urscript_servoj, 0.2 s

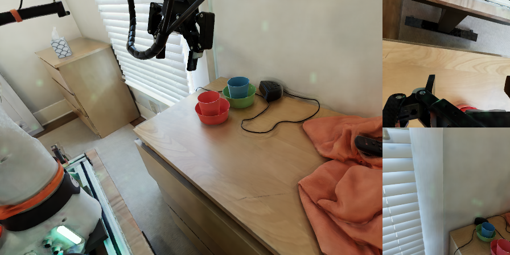R joints 1 -22 -7 -139 0 100 -19, 338 -31 285, -32 6 -94, -19 97 13, 88. Camera 138 -408 450, 38 69 -62, 79 -58 -17
servoj([0.0097, -0.3797, -0.1211, -2.4312, 0.0012, 1.7445, -0.3250])
rq_move(1)

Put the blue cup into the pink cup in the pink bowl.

servoj([0.0299, -0.2868, -0.0997, -2.3700, 0.0308, 1.8203, -0.2860])
